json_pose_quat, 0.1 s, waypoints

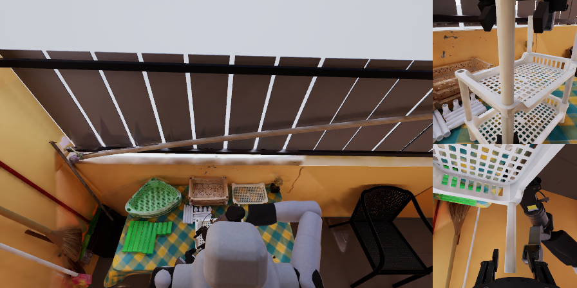R 190 141 292, -29 70 -65, -92 -39 -1, 44. L 192 147 119, 77 -58 -26, -60 -80 0, 16. Camera -74 72 1280, 68 -2 -73, -1 -100 2
{"right": {"position": [0.190, 0.141, 0.292], "rotation": [0.235, -0.758, 0.499, 0.349], "gripper": 0.044}, "left": {"position": [0.192, 0.147, 0.119], "rotation": [0.191, 0.752, -0.250, 0.579], "gripper": 0.016}}

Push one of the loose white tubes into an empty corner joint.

{"right": {"position": [0.198, 0.133, 0.343], "rotation": [0.236, -0.759, 0.501, 0.343]}, "left": {"position": [0.192, 0.146, 0.119], "rotation": [0.192, 0.753, -0.250, 0.578], "gripper": 0.000}}
